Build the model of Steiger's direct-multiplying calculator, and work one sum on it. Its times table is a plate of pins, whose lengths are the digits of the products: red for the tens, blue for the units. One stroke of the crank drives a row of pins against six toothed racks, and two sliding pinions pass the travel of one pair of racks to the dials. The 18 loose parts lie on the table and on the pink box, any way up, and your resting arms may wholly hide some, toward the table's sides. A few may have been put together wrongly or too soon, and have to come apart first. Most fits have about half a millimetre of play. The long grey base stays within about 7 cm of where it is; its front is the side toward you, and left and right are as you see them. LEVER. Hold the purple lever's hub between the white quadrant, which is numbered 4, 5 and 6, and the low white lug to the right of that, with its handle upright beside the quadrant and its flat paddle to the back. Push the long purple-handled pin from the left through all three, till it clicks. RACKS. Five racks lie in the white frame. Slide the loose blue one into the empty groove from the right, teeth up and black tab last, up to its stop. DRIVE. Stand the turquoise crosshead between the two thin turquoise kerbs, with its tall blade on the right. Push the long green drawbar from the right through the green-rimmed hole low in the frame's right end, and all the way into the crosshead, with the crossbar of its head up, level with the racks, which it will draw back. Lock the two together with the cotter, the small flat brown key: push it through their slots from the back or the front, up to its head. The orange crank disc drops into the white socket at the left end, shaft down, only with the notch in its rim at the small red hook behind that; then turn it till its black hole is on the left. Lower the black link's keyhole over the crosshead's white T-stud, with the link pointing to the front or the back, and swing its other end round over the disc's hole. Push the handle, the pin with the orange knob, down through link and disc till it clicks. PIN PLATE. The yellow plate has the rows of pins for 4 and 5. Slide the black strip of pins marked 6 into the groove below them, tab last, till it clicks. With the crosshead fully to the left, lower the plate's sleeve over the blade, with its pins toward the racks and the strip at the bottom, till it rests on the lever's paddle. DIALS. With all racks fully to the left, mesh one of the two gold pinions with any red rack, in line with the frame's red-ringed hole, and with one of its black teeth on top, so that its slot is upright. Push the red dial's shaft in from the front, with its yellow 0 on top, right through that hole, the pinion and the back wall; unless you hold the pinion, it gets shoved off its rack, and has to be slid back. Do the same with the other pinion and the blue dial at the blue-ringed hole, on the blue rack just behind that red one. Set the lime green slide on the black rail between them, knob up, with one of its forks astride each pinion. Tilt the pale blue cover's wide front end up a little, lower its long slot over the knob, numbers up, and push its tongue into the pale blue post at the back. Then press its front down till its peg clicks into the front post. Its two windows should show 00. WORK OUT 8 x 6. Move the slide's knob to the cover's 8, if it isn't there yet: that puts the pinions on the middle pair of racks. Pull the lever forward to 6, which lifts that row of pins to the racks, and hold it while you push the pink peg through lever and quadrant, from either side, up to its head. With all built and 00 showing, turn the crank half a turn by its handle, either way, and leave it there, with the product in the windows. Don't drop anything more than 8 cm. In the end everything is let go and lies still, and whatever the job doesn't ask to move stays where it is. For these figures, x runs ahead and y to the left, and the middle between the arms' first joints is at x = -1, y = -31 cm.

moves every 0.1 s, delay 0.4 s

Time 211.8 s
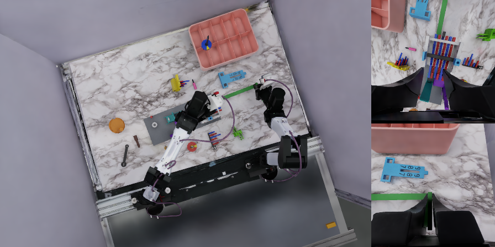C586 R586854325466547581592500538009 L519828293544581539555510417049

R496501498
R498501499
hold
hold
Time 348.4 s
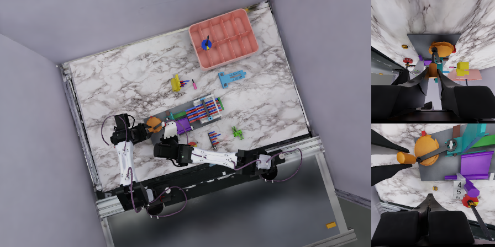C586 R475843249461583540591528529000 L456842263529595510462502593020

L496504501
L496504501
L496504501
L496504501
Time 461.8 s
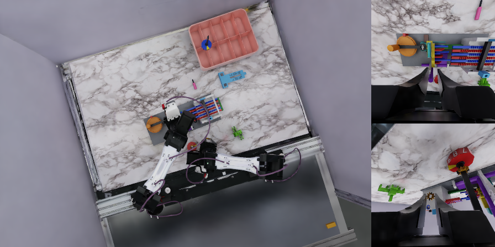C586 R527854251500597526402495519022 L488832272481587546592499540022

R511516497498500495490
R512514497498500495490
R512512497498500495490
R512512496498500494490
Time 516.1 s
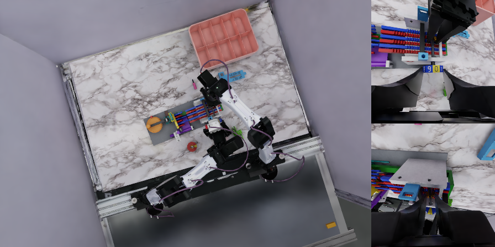C586 R530846295487599496591514539022 L538842276483549586589470534050

L497499510502497499500
L499500506502498499500
L501500503501499498500
L502500500
L503500498
L500500499
L497500501500499499500
L498500500500499502500
L498500499498499504500
L501499500499499504500
L503498501499500504500
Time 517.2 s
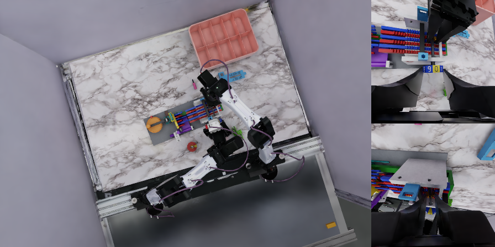C586 R530846295487599496591514539022 L538842276483549586589470534050

L504498502500499502500
L506498503501499500500
L505498504503499498500
L504498505504499495500
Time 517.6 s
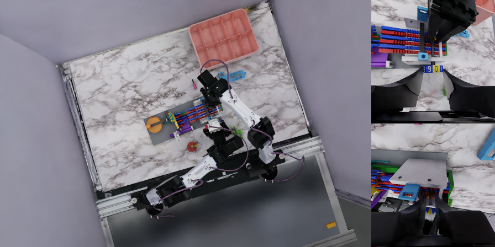C586 R530846295486599496591514539022 L538842276484549586589471534050

L502499504504499494500
L501499503504499493500
L499499502503499494500
L498499501502499496500
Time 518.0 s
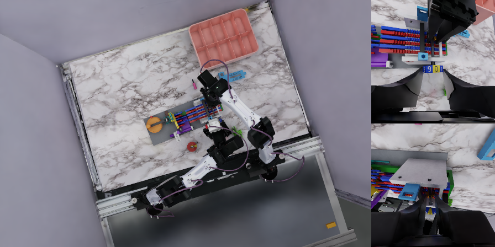C586 R530846295486599496591514539022 L538842276484549585589471534050

L498499499501499499500
L499500498500499501500
L500500499499499503500
L502499500499499504500
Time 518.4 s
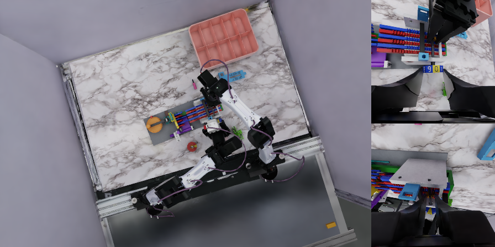C586 R530846295486599496591514539022 L537842276486548587588466533050

L502499500499499504500
L502499500499499503500
L502499500499499503500
L502499500500499503500
L502499500500499503500
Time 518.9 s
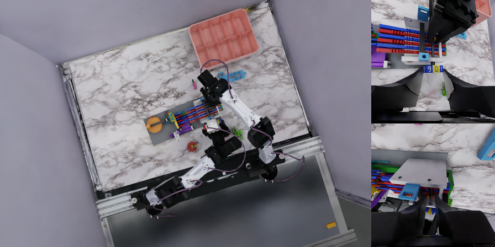C586 R530846295486599496591514539022 L537842276486548587588466533050

L502499500500499503500
hold
hold
hold
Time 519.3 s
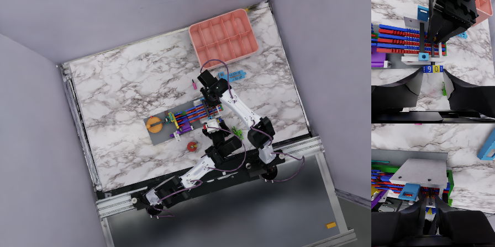C586 R530846295486599496591514539022 L537842276486548586588467533050

hold
hold
L500499503
L499499506
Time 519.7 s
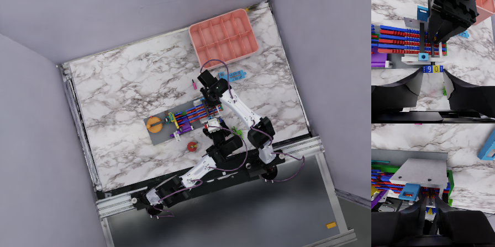C586 R530846295486599496591514539022 L537842276485550586589469534050

L497499508
L496498510502499499500
L495498511
L494498512502498499500
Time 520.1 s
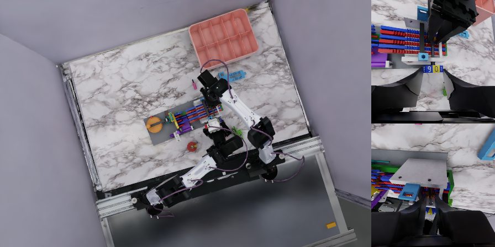C586 R530846295486599496591514539022 L537842276484549586589470534050

L494498512502498499500
L494498512502498499500
L494498512502498499500
L494498512502498499500
L495498511502498499500
L496498509
R501500498 L498498504
R501500498 L498498503
R501500498 L498498503
R501500498 L498498503
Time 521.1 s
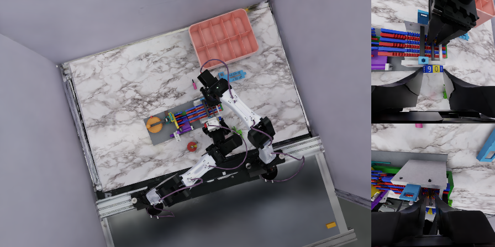C586 R530845296486599497591515539022 L537842278483548586589469534050

R501500498 L498498503
L498498503
L498498503
L498498503
L498498503
L498498503
L498498503
L498498503
L498498503
L498498503
R499500502 L498498503
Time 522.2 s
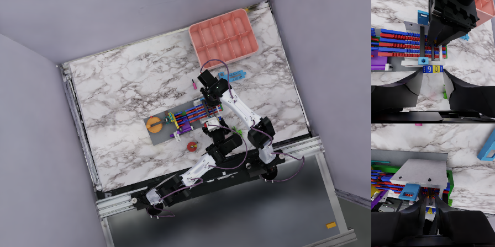C586 R530846295486599495591515539022 L537842278483548586589469534050

R499500502 L498498503
R500500501501500500514 L500499500500500500500
R500501500500500500508 L502500498
R500501500500500500507 L502500498500501500514
R501500502 L502499498500501500507
R502500504 L502500498
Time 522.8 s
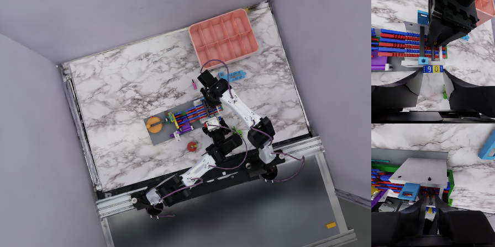C586 R531846295486599495591515539022 L537842278483548586589469534050

R502500504 L505503493498502500500
R502500504 L506502493
R502500504 L506502493
R502499504 L506503493
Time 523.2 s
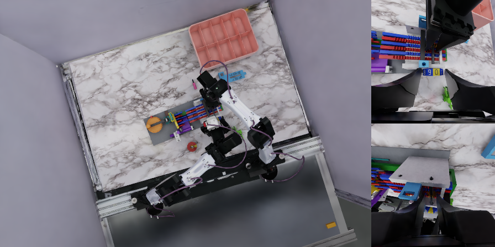C586 R530846294486599494591515539029 L536841280482547587588469535058

R501495504 L505503493
R501490504 L505502494
R501481504 L504499492
R501474504 L503496491
R500474505 L501496491
R502477504 L500489486
R503480502 L499483482
R503484502 L500480481
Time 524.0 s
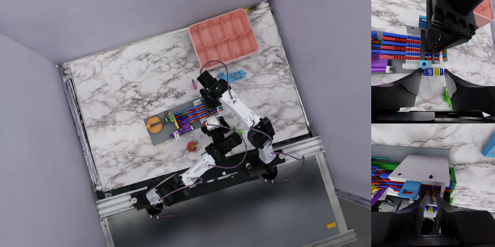C586 R530843294486599494591515539029 L536841280482547587588469535057

R502488503 L500477482
R502493503 L499477485
R501494503 L498483487
R500494505 L498488489
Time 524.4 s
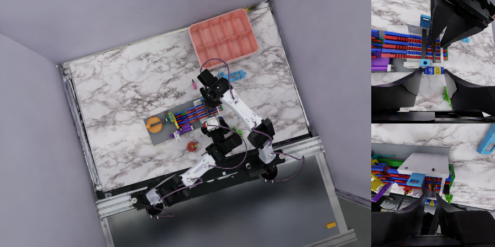C586 R530839294486599494591515539029 L535841278481547586588470536057

R500494505 L499491490
R500495505 L500491490
R501498503 L500491491
R501500502 L500491491
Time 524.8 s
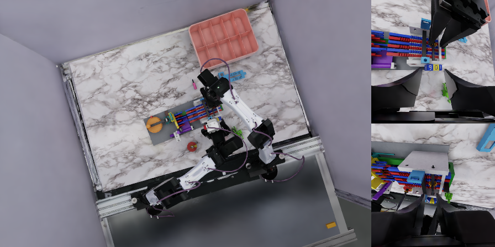C586 R531838294487599493591515539029 L535837277481547586588469536057

L501491492
L500494494
R500502501 L500500497
R500502500 L500505499
